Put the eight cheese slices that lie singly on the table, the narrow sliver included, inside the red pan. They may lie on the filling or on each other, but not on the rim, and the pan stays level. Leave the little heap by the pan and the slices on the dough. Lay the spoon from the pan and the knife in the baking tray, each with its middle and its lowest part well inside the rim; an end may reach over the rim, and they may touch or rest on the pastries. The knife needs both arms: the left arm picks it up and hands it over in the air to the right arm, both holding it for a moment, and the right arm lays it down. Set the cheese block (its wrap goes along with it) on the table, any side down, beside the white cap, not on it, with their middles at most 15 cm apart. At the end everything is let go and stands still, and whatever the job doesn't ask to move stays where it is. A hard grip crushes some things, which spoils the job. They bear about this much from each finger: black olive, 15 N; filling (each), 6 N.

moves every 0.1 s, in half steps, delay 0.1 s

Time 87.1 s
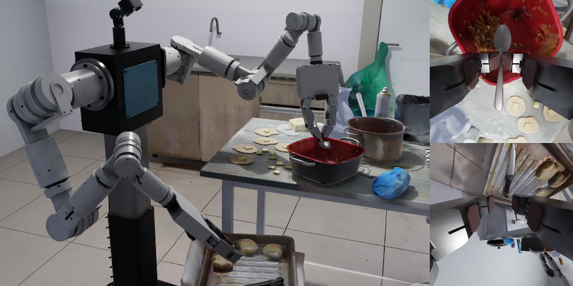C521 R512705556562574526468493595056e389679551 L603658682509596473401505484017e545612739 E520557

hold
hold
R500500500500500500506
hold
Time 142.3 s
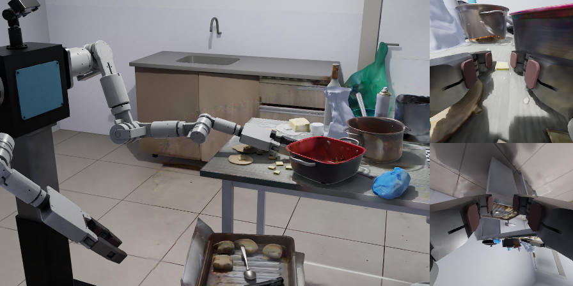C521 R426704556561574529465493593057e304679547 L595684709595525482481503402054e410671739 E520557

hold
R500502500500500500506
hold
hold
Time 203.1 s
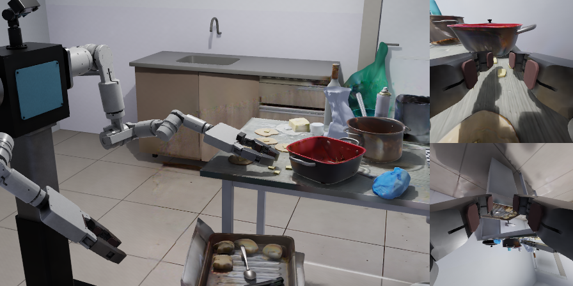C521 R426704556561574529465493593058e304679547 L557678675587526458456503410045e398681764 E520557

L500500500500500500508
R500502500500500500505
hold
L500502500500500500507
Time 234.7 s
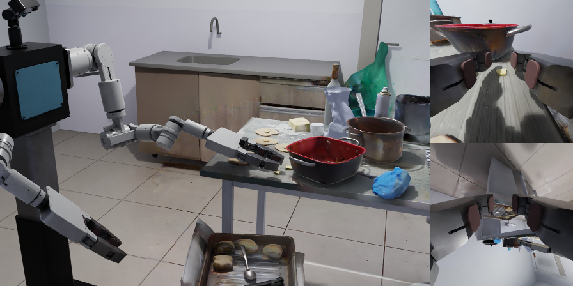C521 R426704556561574529465493593055e303679547 L560678664590526464462503408053e402679754 E520557

hold
L500500500500500500505
hold
hold
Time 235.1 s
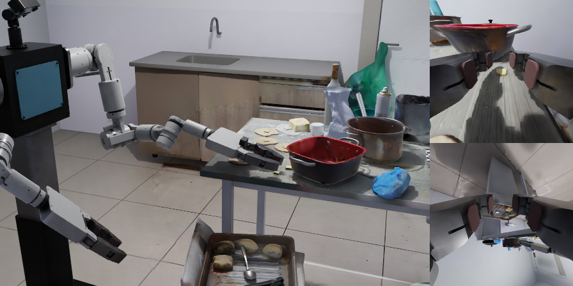C521 R426704556561574529465493593057e303679547 L560678664590526464462503408050e402679754 E520557

L500500500500500500508
hold
R500500500500500500505 L502508502
L502514500502496500508
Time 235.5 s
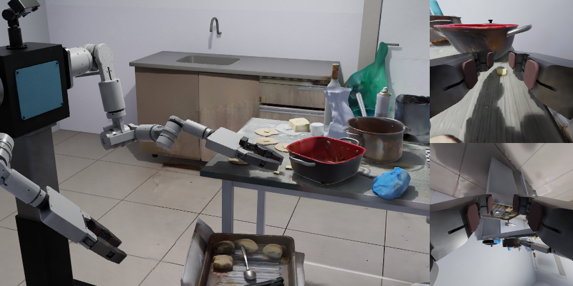C521 R426704556561574529465493593057e303679547 L560678664590525464462503408052e402679754 E520557

L500516500
R500500500500500500506 L498516498500496502500
L500516502500496500506
L500516498
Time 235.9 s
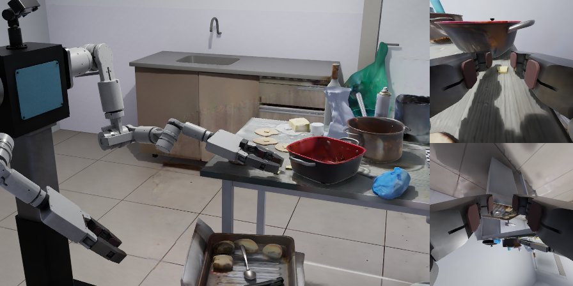C521 R426704556561574529465493593054e303679547 L560680664591526467465503407055e400679751 E520557

R500500500500500500506 L500518500e503502510
L500514500500500502505e507500514
L500512500502500500505
R500502500500500500506 L500510500
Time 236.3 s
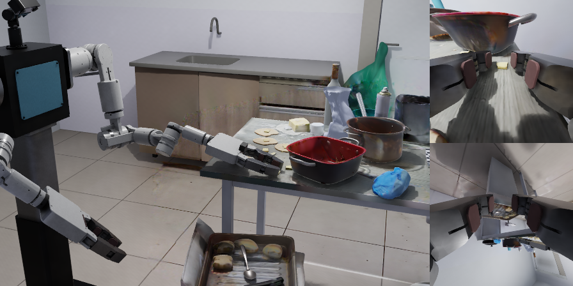C521 R426704556561574529465493593056e303679547 L560684664591526467465503406053e399680751 E520557

L498508498
L500502500500500500505
R500500500500500500505
hold
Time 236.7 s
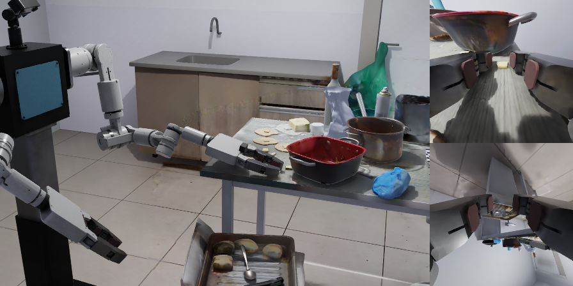C521 R426704556561574529465493593058e303679547 L560684664591525467465504406053e399680751 E520557

hold
hold
hold
hold
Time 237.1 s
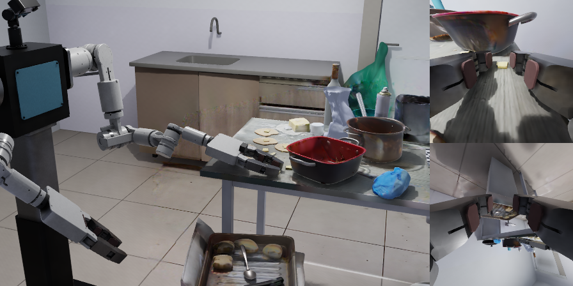C521 R426704556561574529465493593056e303679547 L560684664591525467465504406053e399680751 E520557

hold
hold
hold
hold
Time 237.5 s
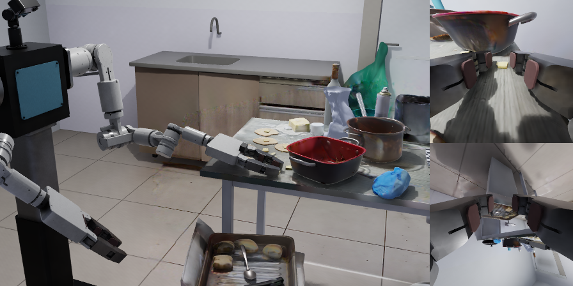C521 R426704556561574529465493593054e303679547 L560684664591525467465504406053e399680751 E520557

R500500500500500500505
hold
hold
R500500500500500500505
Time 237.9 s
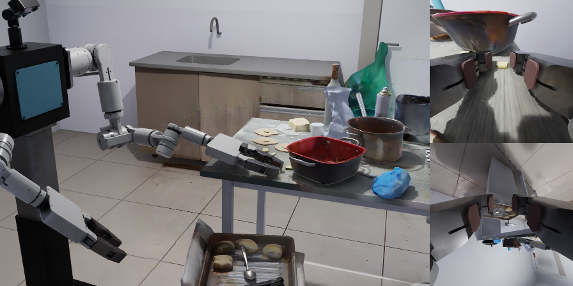C521 R426704556561574529465493593056e303679547 L560684664591525467465504406053e399680751 E520557

hold
hold
R500500500500500500505
hold
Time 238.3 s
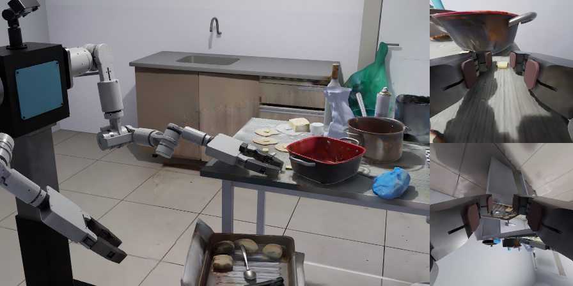C521 R426704556561574529465493593058e303679547 L560684664591525467465504406053e399680751 E520557

hold
R500500500500500500505
hold
hold
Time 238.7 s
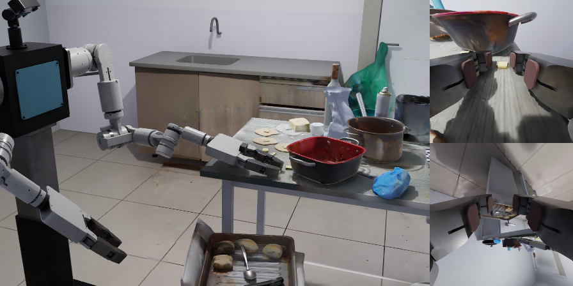C521 R426704556561574529465493593056e303679547 L560684664591525467465504406053e399680751 E520557

hold
hold
hold
hold
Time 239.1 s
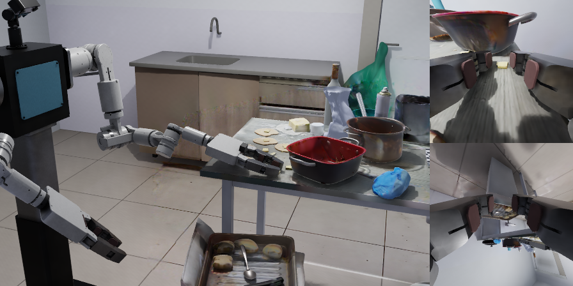C521 R426704556561574529465493593054e303679547 L560684664591525467465504406053e399680751 E520557

hold
hold
hold
R500502500500500500505
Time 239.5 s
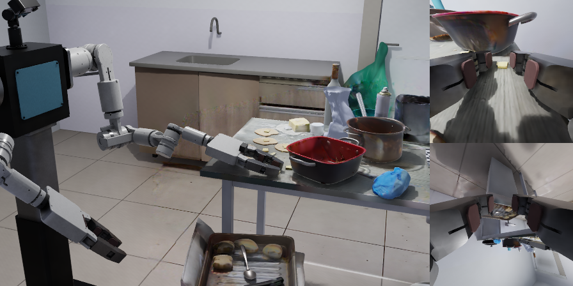C521 R426704556561574529465493593056e303679547 L560684664591525467465504406053e399680751 E520557

hold
hold
R500500500500500500506
hold
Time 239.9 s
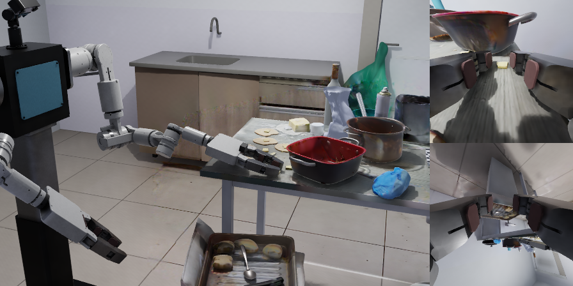C521 R426704556561574529465493593058e303679547 L560684664591525467465504406053e399680751 E520557

hold
R500500500500500500506
hold
hold
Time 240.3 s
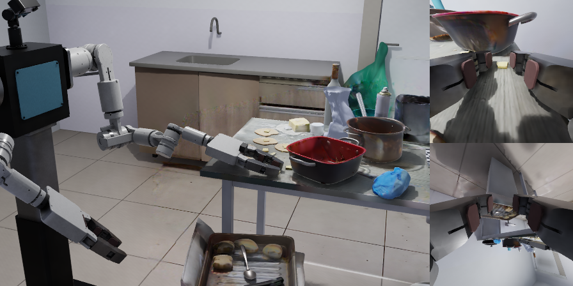C521 R426704556561574529465493593055e303679547 L560684664591525467465504406053e399680751 E520557

R500500500500500500505
hold
hold
hold
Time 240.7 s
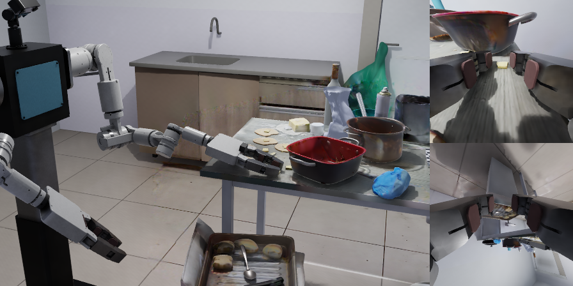C521 R426704556561574529465493593055e303679547 L560684664591525467465504406053e399680751 E520557

hold
hold
L500502500500500500481
L500500500500500500481
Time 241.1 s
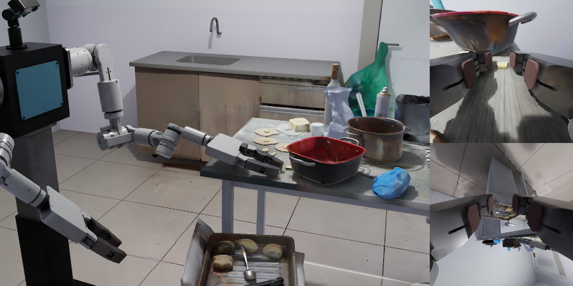C521 R426704556561574529465493593057e303679547 L560684664591525467465504406043e399680751 E520557

hold
hold
hold
L500500500500500500506
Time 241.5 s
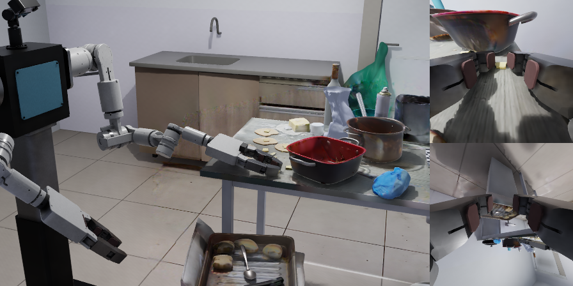C521 R426704556561574529465493593057e304679547 L560684664591525467465504406032e399680751 E520557

hold
R500500500500500500505
hold
L500500500500500500505
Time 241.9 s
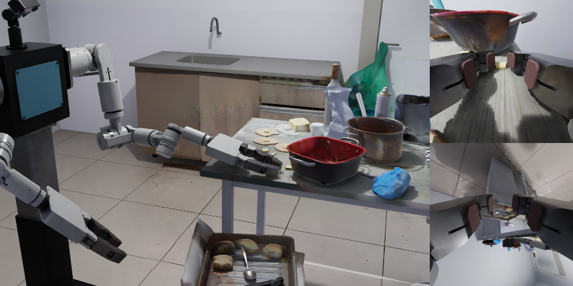C521 R426704556561574529465493593054e304679547 L560684664591525467465504406032e399680751 E520557

R502500500500500500506 L500500500500500500505
hold
hold
R500502500500500500505
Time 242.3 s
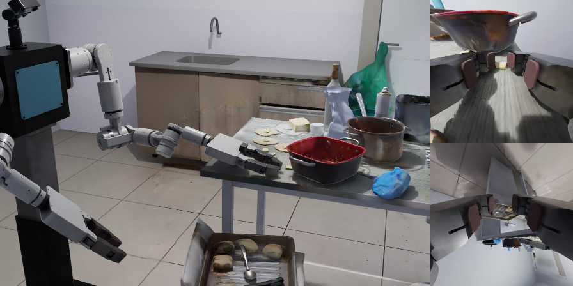C521 R426704556561574529465493593056e304679547 L560684664591525467465503406032e399680751 E520557

hold
hold
R500500500500500500506
hold
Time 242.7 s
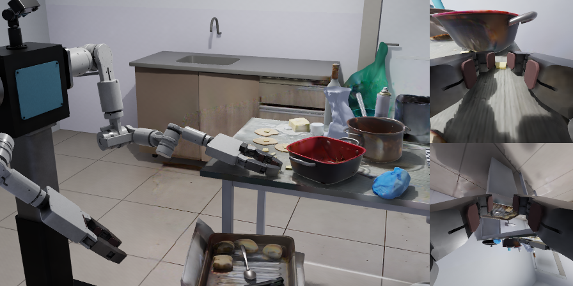C521 R426704556561574529465493593058e304679547 L560684664591525467465503406032e399680751 E520557

hold
R500500500500500500505
hold
hold
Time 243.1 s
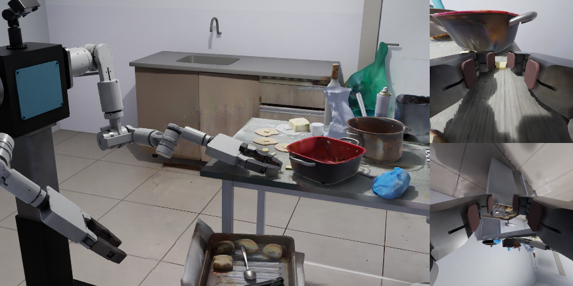C521 R426704556561574529465493593055e304679547 L560684664591525467465503406032e399680751 E520557

R500500500500500500505
hold
hold
hold
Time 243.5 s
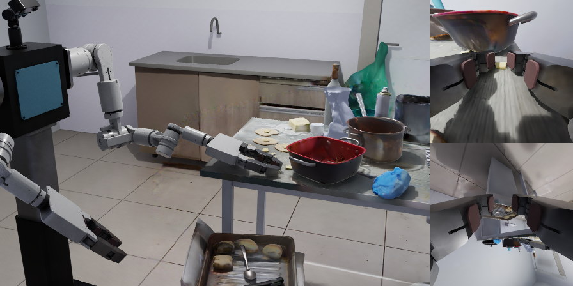C521 R426704556561574529465493593055e304679547 L560684664591525467465503406032e399680751 E520557

hold
hold
hold
hold
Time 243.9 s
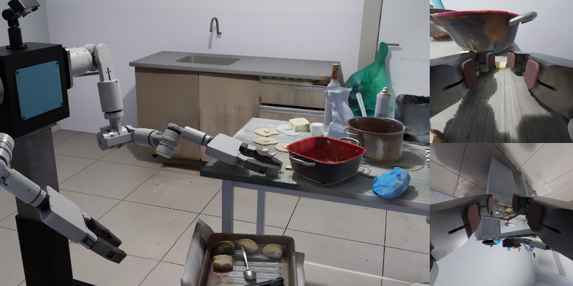C521 R426704556561574529465493593058e304679547 L560684664591525467465503406032e399680751 E520557

hold
hold
hold
hold
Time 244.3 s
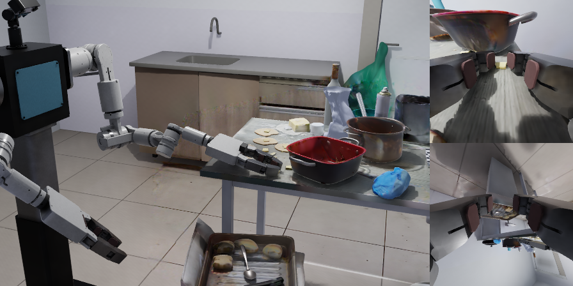C521 R426704556561574529465493593057e304679547 L560684664591525467465503406032e399680751 E520557

hold
hold
hold
hold
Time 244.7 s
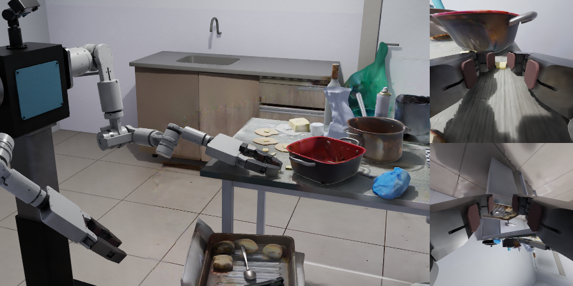C521 R426704556561574529465493593054e304679547 L560684664591525467465503406032e399680751 E520557

R500500500500500500505
hold
hold
R500500500500500500506
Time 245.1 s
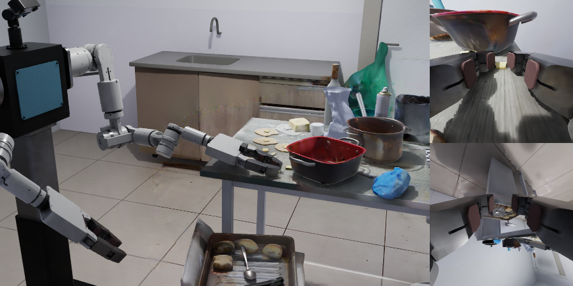C521 R426704556561574529465493593055e304679547 L560684664591525467465503406032e399680751 E520557

L500490500
L500480500
R500500500500500500505 L500468500
L500458500
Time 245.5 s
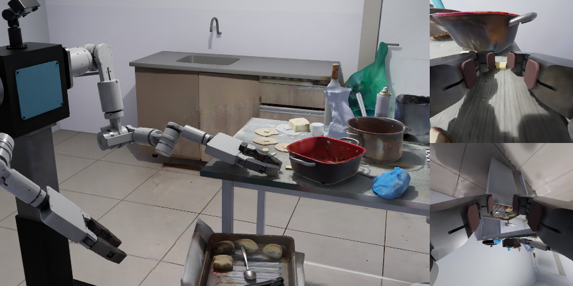C521 R426704556561574529465493593058e304679547 L560683664591526468466503406032e400680751 E520557

L500456500
L500460500
L502476498
L502492498
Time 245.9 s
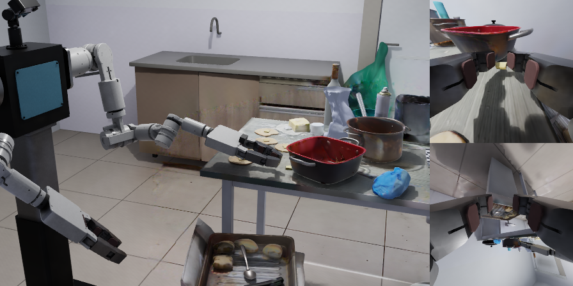C521 R426704556561574529465493593056e303679547 L560675664591526468466503406032e402678751 E520557

hold
hold
hold
hold
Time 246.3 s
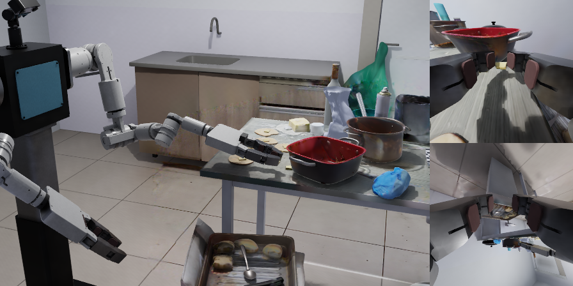C521 R426704556561574529465493593054e303679547 L560674664591526467466503406032e403678751 E520557

R500502500500500500506
hold
hold
R500500500500500500506
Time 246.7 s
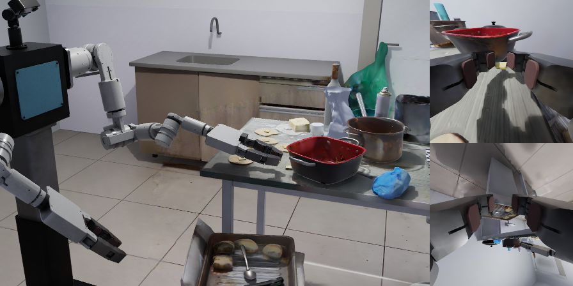C521 R426704556561574529465493593055e303679547 L560674664591526467466503406032e403678751 E520557

hold
hold
R500500500500500500505
hold
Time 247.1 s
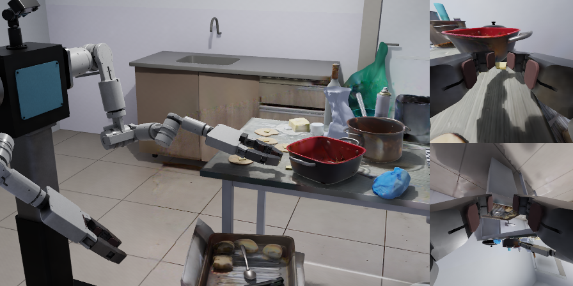C521 R426704556561574529465493593058e303679547 L560674664591526467466503406032e403678751 E520557

hold
R500500500500500500506
hold
hold
